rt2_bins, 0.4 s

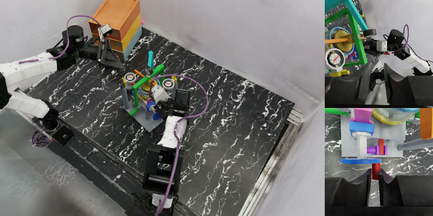R 316 -91 119, 28 68 -68, 96 -15 24, 15. L 294 111 298, 54 -84 -11, -27 -29 92, 26. Camera -167 -423 1105, 42 31 -85, 60 -80 1

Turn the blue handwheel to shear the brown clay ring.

0 120 128 119 128 128 128 231 128 128 128 128 128 128 182
